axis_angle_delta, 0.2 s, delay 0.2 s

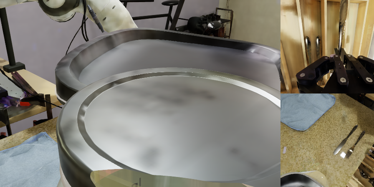R 605 535 -53, 29 0 -96, 96 -2 29, 10. Camera 1087 -305 530, -62 66 -42, 73 68 0

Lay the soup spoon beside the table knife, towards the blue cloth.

position: -0.1 -0.2 0.2; rotation: -0.33 0.83 -0.44 0.4; gripper: 0.0
